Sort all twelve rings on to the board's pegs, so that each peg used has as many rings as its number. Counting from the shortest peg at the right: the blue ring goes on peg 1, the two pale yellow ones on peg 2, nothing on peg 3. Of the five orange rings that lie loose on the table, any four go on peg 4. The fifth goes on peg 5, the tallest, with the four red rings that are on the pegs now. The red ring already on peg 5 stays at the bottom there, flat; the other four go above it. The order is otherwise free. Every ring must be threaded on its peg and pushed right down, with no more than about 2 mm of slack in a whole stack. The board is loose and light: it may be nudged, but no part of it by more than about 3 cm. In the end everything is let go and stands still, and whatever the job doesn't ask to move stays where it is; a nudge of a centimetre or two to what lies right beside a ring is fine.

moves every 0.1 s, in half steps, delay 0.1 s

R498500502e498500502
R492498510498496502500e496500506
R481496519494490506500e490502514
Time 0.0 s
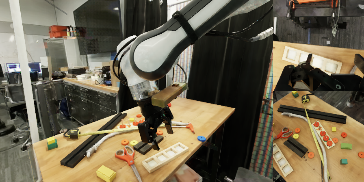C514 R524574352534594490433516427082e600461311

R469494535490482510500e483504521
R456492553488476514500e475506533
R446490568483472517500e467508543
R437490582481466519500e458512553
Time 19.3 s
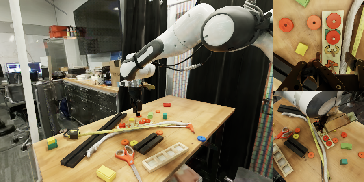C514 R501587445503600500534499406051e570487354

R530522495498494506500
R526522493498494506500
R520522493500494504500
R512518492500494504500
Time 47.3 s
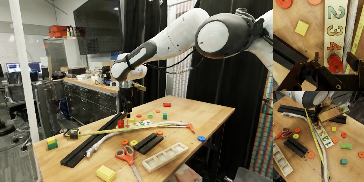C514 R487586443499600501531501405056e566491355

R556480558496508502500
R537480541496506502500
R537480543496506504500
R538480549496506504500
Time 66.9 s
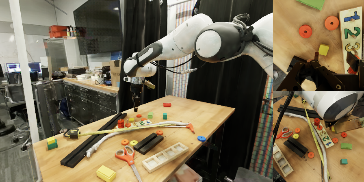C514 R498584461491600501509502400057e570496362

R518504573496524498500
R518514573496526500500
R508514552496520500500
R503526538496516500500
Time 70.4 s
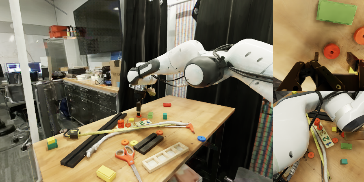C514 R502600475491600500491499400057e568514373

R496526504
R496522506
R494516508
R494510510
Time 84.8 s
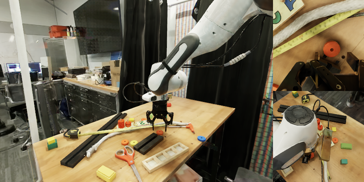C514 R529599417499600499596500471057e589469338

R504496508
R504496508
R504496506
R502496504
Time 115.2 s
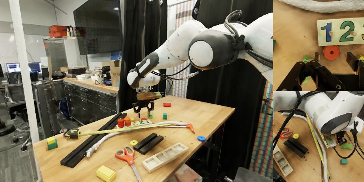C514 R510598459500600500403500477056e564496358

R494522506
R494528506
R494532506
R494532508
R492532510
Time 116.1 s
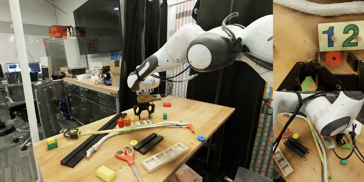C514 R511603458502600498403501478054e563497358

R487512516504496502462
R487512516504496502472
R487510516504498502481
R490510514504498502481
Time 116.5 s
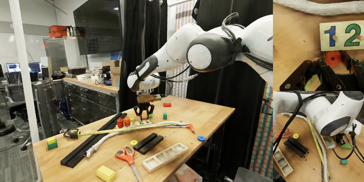C514 R511603458501600499403501477035e563497358

R492498512502498502481
R494488510
R496464508
R496440506
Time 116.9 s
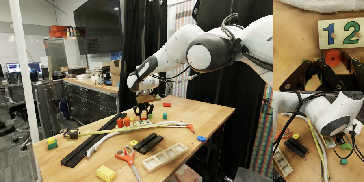C514 R510602459501600500403501477035e563497358

R500428504498484500490
R508420496496470498490
R514420492496458498490
R516420491496450496490
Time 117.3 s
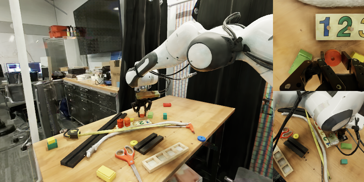C514 R507594461499600502406499466035e564496358

R509428480496448496490
R497434472496446496490
R487446464496444496490
R481454459496444494490
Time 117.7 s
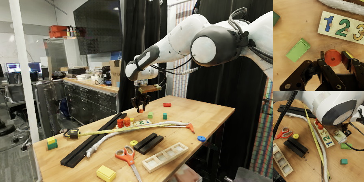C514 R505587459498600502418499443035e566493357

R477464457496444494490
R477470457496446494490
R477474457496446494490
R479476457498444494490
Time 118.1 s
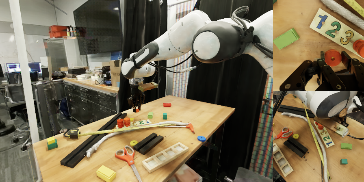C514 R498585454498600501437499422035e566492355

R477476459498444494490
R477476459498444494490
R477476459498444494490
R477478459498444494490
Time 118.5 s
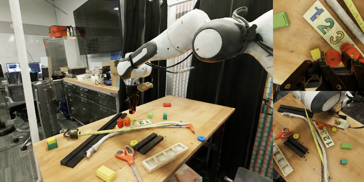C514 R491585448498600500461500408035e565492355

R477478459500446494490
R477478459500446494490
R477478459500444492490
R477478461500444492490
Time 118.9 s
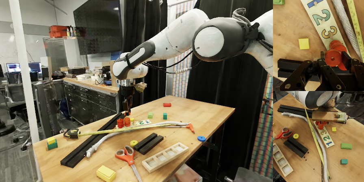C514 R485585443497600500488500401035e564492354

R489478472500460494490
R491482476500464494490
R495484480500466494490
R495484480500466492490
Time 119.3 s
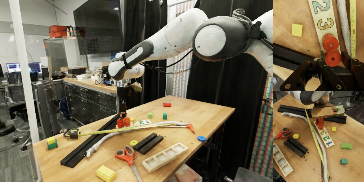C514 R480584439497600500508500400035e563492353

R499484484500474492490
R500486488500478492490
R500490490500478494490
R500494492500478494490
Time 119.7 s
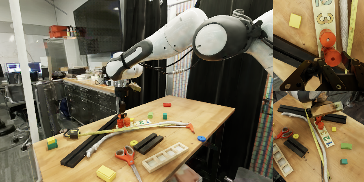C514 R478584436498600500521500402035e562493353

R500496492500478494490
R498498492500478494490
R500496494502482494490
R502494498502486494490
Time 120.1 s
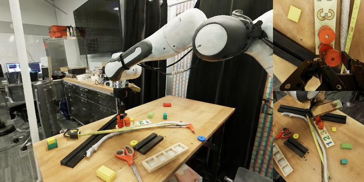C514 R476585434498600499529500404035e562493352

R506490502502492494490
R508488506502494494490
R508488506502496494490
R508488506502496494490
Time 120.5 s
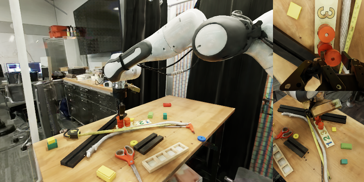C514 R476585434498600500531500405035e562493352

R508490502
R506494500
R504498500
hold
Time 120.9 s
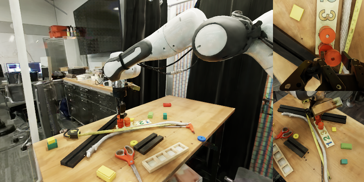C514 R477584434500600500532500405035e562493352

hold
hold
R498504504
R496508508
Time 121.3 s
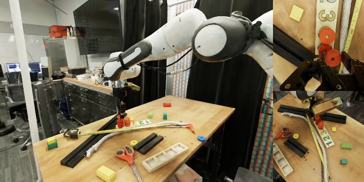C514 R477584434501600500533500405035e562494353

R496510510
R496512512
R498510512
R500508512
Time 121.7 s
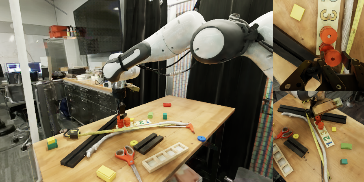C514 R476586436501600500533500405035e561495354

R500504510
R500502508
R500500506
hold
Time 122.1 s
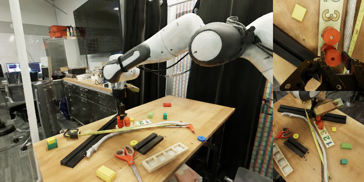C514 R476587436501600500533500405035e560496354

hold
hold
hold
R500502500
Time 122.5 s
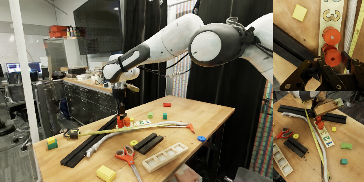C514 R476586437501600501533500405035e560496354

R500504500
R498506500
R498506500
R496506500
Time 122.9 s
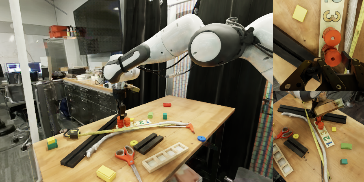C514 R476587437501600501533500405035e560497355

R496508502
R496510502
R496512502
R498518500
R498522500
R498518500
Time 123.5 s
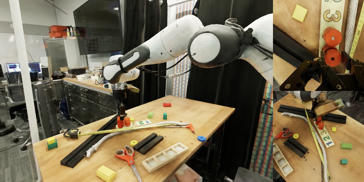C514 R476589437502600500533499405035e560497355

R496512502
R496508502
R496508502
R496508502
R496508502
R496508502
R496508502
R496508500
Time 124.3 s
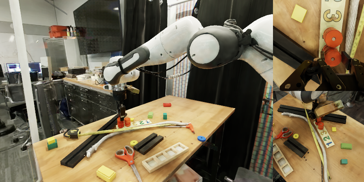C514 R476589437501600500533500405035e560498355

R496508500
R498508498
R498506498
R500506498
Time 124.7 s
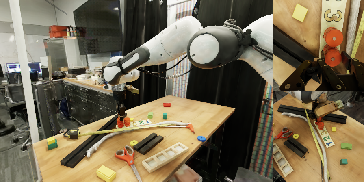C514 R476589437501600500533500405035e560498355

R500506498
R500504498498500500516
R500502498498500500516
R500500498498500500516
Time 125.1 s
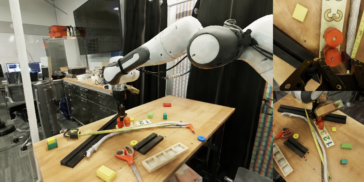C514 R476590437501600500533500405043e560498355

R500494498500500500508
R498472498
R498452496
R514440490500508502505
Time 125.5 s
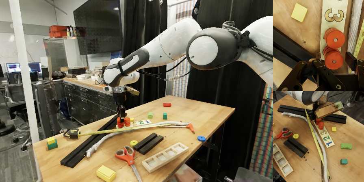C514 R476591438501600501533500405051e560498355

R531432483498514500506
R561438470498524500500
R587448459496532498500
R598458453496534498500
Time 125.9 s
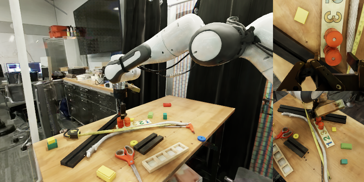C514 R479586438500600501527501404057e563494354

R606466447498538500500
R610470444498540500500
R614474438498540500500
R590474445498532500500
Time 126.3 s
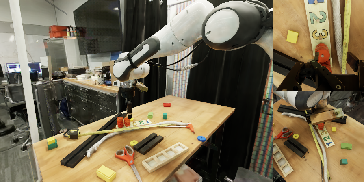C514 R492585434500600500511500401057e569484349

R590474445498532500500
R592474445500534500500
R602476443500538500500
R584476451500530500500
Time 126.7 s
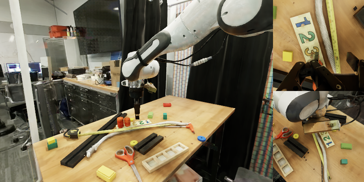C514 R503584430501600500498500400057e576477344

R586474449500532500500
R590476447500534502500
R600478445500538500500
R582478453500530500500
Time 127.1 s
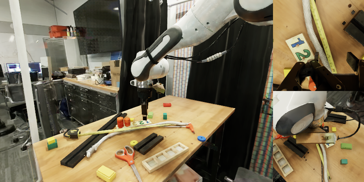C514 R516584425500600499482500402057e583471338

R584476451500532500500
R588476451502534500500
R600478447502538500500
R582478455502528500500
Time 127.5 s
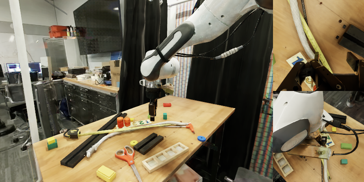C514 R525584421500600499470499405057e589467334

R586478453502530500500
R590480453502532500500
R600482451500536498500
R581482459500528500500
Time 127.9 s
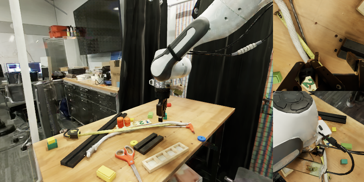C514 R537584416500600499456499410057e597464329

R583480459500530500500
R589480457502534500500
R600482451502538500500
R579484457502530500500
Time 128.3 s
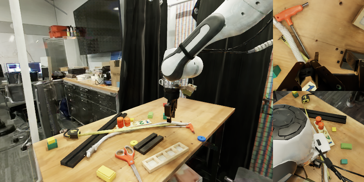C514 R548583413500600499444500417057e604462323

R582484455502530500500
R586484453502532500500
R598486451502536500500
R577486458500528502500
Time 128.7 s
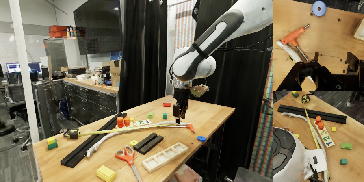C514 R559583409501600499433500425057e611461318

R579494457500530502500
R581502457502532502500
R579508459502532500500
R569526460502524500500
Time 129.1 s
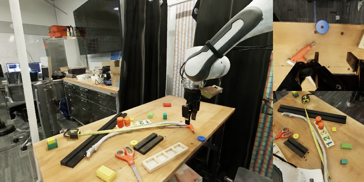C514 R570585405500600500425500434057e616460313

R555536464500518502500
R543540469500512500500
R533532475500510500500
R523530483500508500500
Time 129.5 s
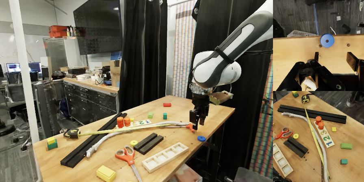C514 R575590402500600500422500437057e617460312

R516528489500506500500
R512528490500506498500
R512526492
R510522492
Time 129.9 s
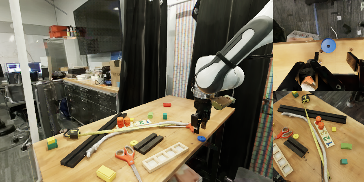C514 R576594401499600501422500438057e616460313

R510520492
R510520492
R510520492
R510514492
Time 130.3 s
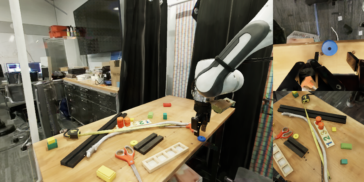C514 R576598401500600501422501438057e615460315

R508508494
R508502494
R506498494
R506498492
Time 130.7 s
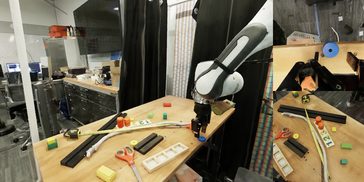C514 R576599401500600501422501438057e614461316

R506498492
R504498492
R502496492
R498496492
R498496492
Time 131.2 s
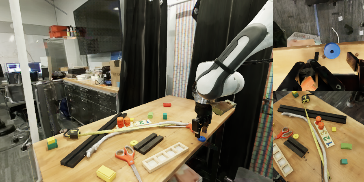C514 R577599401500600500420500440057e614461316

R500494494
R502494496
R502496496
R502498496
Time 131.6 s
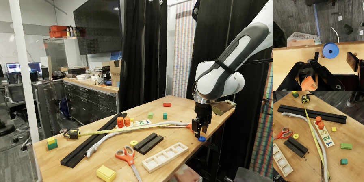C514 R577598401500600501420500440057e615461316

hold
hold
hold
hold
